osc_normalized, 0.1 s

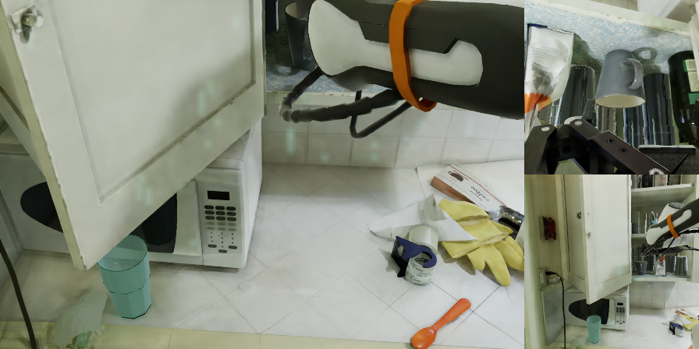R 483 -197 518, 70 -32 -64, 41 91 0, 88. Camera -36 308 802, 64 -46 -61, -58 -81 0

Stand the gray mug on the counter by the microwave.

[0.060, -0.031, -0.034, -0.004, -0.008, -0.018, -0.88]
